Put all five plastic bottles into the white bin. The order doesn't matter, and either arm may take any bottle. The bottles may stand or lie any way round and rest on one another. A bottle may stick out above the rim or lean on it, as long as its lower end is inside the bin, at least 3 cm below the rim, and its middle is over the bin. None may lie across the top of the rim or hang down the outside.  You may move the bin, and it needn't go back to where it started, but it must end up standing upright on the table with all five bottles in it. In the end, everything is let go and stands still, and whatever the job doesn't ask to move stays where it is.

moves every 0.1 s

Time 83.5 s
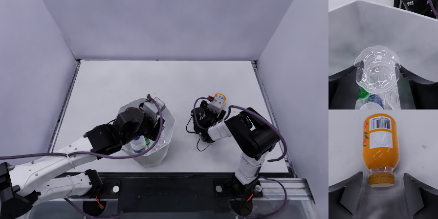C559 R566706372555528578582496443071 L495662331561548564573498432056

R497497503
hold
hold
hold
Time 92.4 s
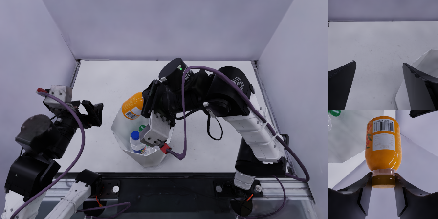C559 R486612324433570524431429511038 L439625332515514598599491486082

R486544506495501486500
R485554508494502483500
R486559509493502481500
R488560508493503481500
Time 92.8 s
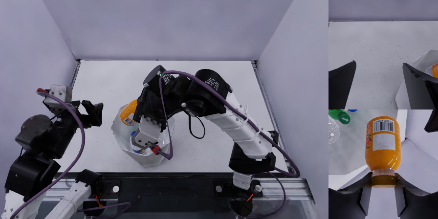C559 R481623325441578520423438514038 L439625332515514598599491486082

R490558508493503481500
R493560507493503481500
R495557506493503482500
R500546504495503485500
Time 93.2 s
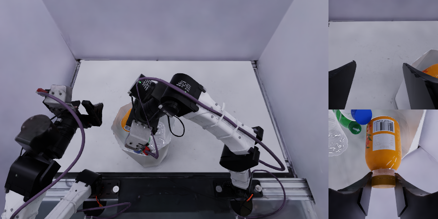C559 R477637327451586516416449517038 L439625332515514598599491486082

R501540504496504486500
R501537504496504487500
R501537504496503487500
R502536504496503488500
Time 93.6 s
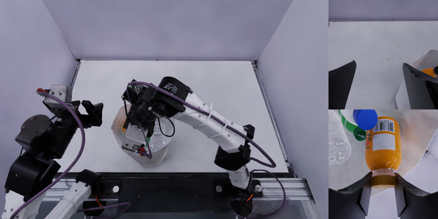C559 R476643328457589514413455519038 L439625332515514598599491486082

R505531503497503489500
R506527502497503490500
R505526502497503490500
R504526502497503490500
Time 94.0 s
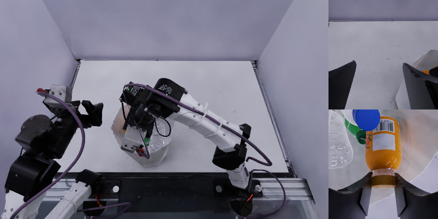C559 R475648328461591512411459520038 L439625332515514598599491486082

R505527502497503490500
R505525502498503491500
R506520501498503492500
R507518501498502492500
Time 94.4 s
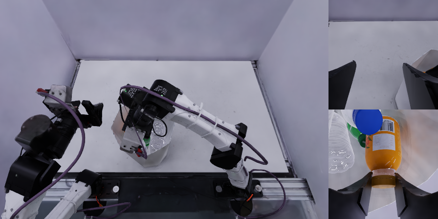C559 R475651328464592511410462521038 L439625332515514598599491486082

R506516501499502493500
R506516501499502493500
R507515501499502493500
R507515501499502493500
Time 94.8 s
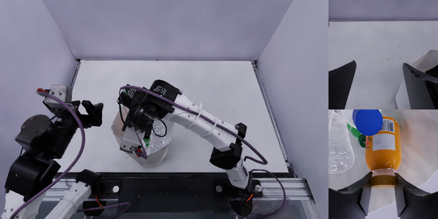C559 R475651328464593512410462521038 L439625332515514598599491486082

R506515501498502494500
R506513500498502494500
R505509500499501496500
R505503500
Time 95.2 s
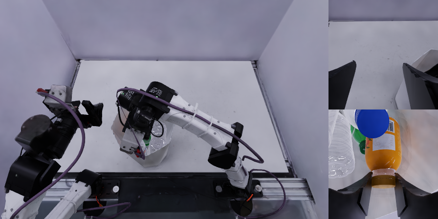C559 R476656329469595511408468523038 L439625332515514598599491486082

R504499499
R502495499
R501493499
R501493499
R501493499
R501493500
R501493499
R501494499
